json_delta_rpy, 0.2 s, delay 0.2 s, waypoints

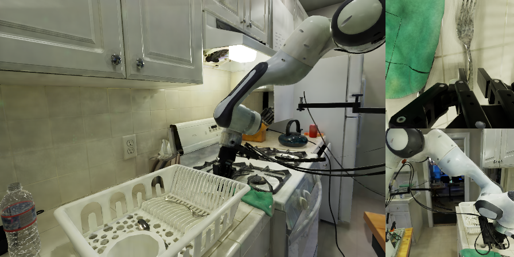R 620 -131 37, 10 41 -90, 27 86 43, 22. Camera 397 534 385, 44 -88 -15, -89 -45 -3

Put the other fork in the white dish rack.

{"arm": {"position": {"x": -9.4, "y": -2.8, "z": 4.3}, "rotation": {"roll": -1.6, "pitch": -0.4, "yaw": 2.0}, "grip": 0.25}}
